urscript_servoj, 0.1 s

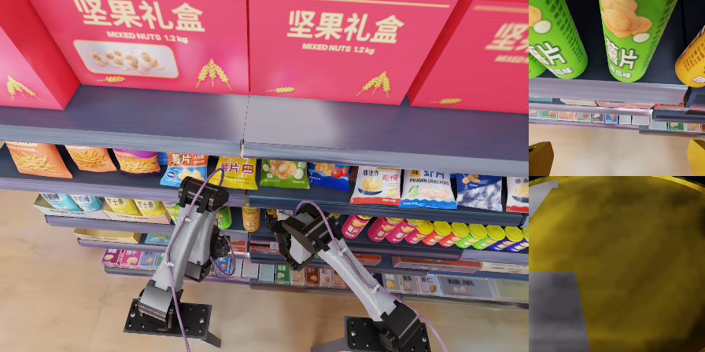R joints 43 172 72 78 33 13, 423 -7 158, 94 13 -31, 14 -99 0, 68. L joints -15 159 24 86 -13 -14, 290 240 156, 68 5 -73, 7 -100 0, 83. Camera -85 46 1173, 55 2 -84, 7 -100 2
servoj([0.7576, 3.0091, 1.2645, 1.3581, 0.5791, 0.2261]) # right
rq_move(68) # right
servoj([-0.2620, 2.7786, 0.4207, 1.5061, -0.2264, -0.2465]) # left
rq_move(28) # left

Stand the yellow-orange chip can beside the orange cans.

servoj([0.7464, 3.0376, 1.2938, 1.3127, 0.5326, 0.2170]) # right
rq_move(97) # right
rq_move(26) # left
